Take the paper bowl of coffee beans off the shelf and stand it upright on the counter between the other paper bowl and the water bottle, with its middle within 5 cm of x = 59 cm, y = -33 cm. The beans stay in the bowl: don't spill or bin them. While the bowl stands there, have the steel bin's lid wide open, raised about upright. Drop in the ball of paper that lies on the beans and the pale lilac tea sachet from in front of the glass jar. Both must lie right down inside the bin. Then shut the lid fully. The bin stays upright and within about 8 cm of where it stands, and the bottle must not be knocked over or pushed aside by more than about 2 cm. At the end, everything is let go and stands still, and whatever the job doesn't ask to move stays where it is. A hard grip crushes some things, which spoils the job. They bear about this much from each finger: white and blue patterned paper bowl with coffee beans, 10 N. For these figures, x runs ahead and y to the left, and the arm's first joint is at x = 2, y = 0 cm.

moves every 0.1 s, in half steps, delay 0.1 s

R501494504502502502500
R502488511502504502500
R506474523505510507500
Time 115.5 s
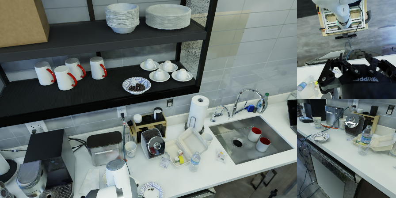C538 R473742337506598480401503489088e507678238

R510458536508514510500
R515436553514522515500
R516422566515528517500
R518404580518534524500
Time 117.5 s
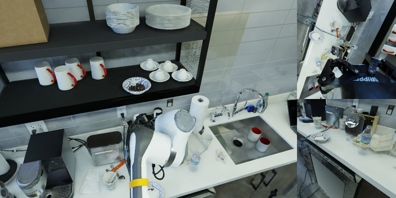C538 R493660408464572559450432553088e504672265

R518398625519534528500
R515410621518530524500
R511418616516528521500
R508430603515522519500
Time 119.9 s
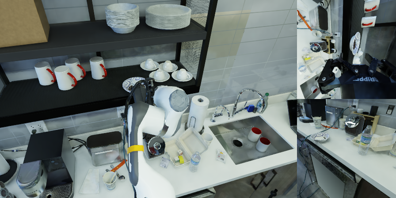C538 R497638441471553580482415550088e502674292

R496504501500500500460
R490508508500500500460
R487512516500500500462
R483516525502500500477
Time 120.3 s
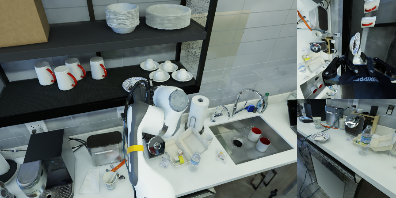C538 R496638442471553580482415550053e502674293

R480518531502500500487
R478520533
R476520532
R476520532
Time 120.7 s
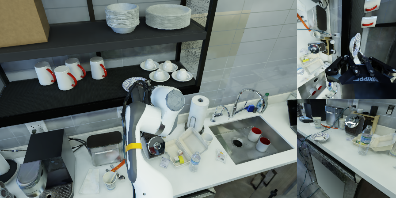C538 R493641446471552580482415549035e501675295

R478518533
R479518535
R479518535
R481516535
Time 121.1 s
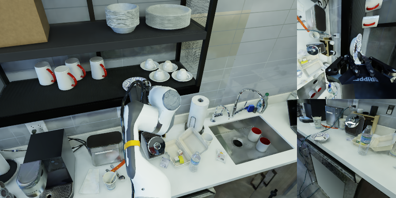C538 R491644451470552580483415549035e501676298

R482514531
R486510524
R486506520
R487506516
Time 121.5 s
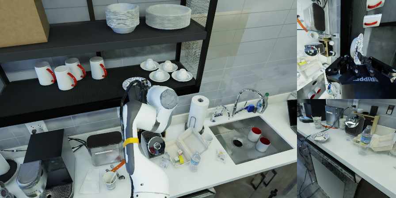C538 R489647455470552580483415549035e500678302

R487504516
R487506516
R487506516
R488504512
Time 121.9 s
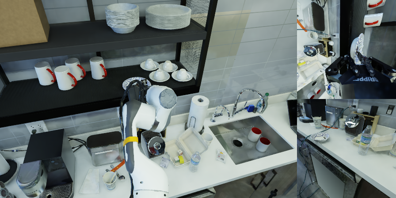C538 R489648457470552580483415549035e500678303

R488502510
R489500504
R491498503
R492498501
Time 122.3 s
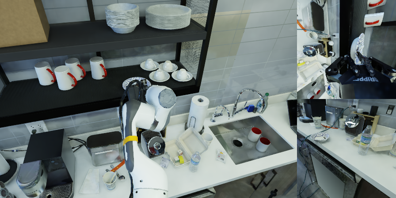C538 R488649458470552580483415549035e500679304

R492498501
R494498501
hold
hold
R506502501
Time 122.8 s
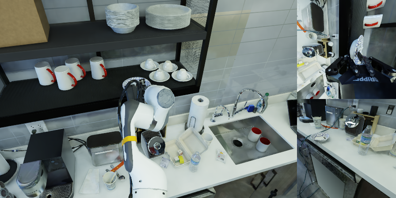C538 R486648458469552580483414549035e500679305

R508502501
R506502501
hold
hold
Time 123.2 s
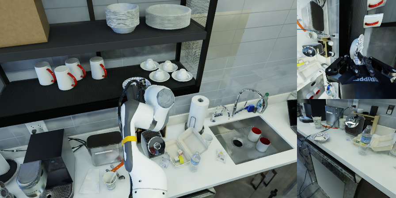C538 R487649459471552580482415549035e499679305

hold
hold
R497506504502500500484
R497510508502500500484
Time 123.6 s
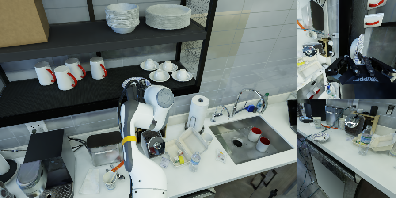C538 R487649459471552580482415549035e499679305

R496516509500500500484
R494522511
R496522509
R497518508
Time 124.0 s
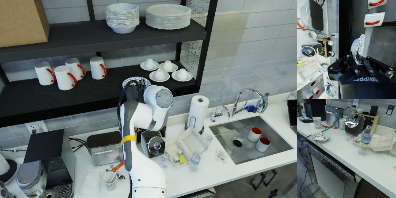C538 R487650461471552581482414549019e499679306

R497516504
R498514500
R498512498
R498512498
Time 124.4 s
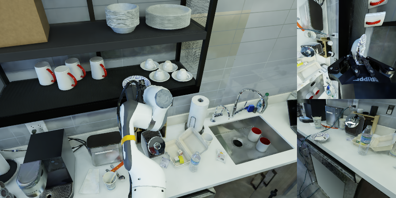C538 R486651461471552581482414548019e499680306

R498510498
R498508498
R498504498
R498500498
R500494498
R500488498
R500482498
R498478498
R500480498
R502486498
R504490499
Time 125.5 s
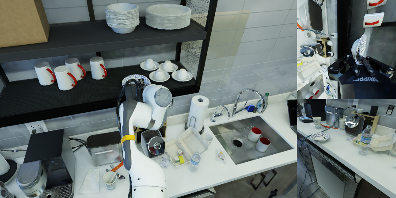C538 R486649461471551581482414548019e499680307

R505494497
R505494497
R505494495
R505494497
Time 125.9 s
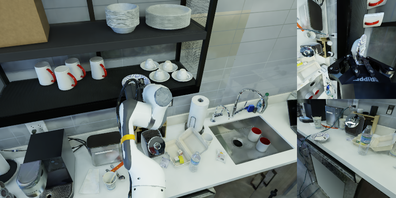C538 R486649462471552581482414548019e499681308

R504496499
hold
hold
hold
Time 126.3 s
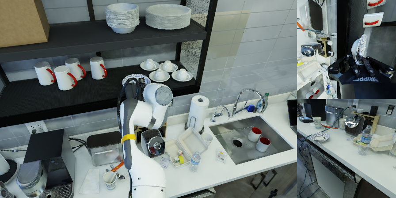C538 R486648461471552580482415549019e499681309

hold
hold
R496498497
R496498497
R496498497
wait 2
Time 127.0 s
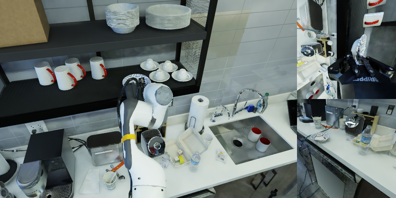C538 R486648461471552580482415549019e499681309

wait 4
R501498494
R502498490
R506496481
R510494469
R517494450
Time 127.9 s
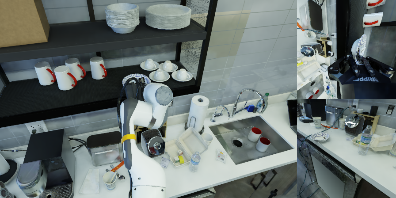C538 R487647461471552581482414549019e499681308

R522498433
R532502412498496500500
R539504397
R550510383500492500500
